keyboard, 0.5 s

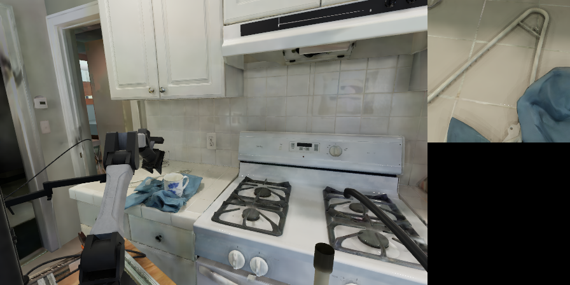R -310 371 1012, 17 67 72, 97 3 -26, 45. Camera 455, -1 22 98, 100 3 0

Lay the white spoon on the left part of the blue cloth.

> a1 r42 s63 k7 q7 l1 z29
